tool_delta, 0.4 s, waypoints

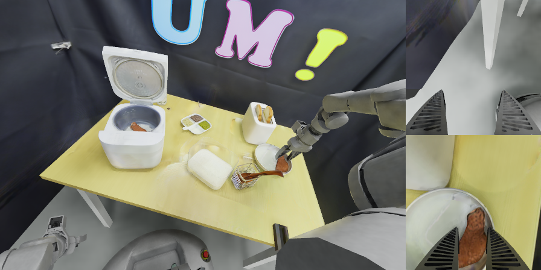R 557 618 542, 1 99 14, 100 -1 1, 60. L -411 883 170, -28 92 28, 93 18 33, 119. Base. Head -21 46. Camera 656, 13 69 71, 98 -18 0

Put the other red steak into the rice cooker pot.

R498501505500500500501 L500500500500500500500 B500500500
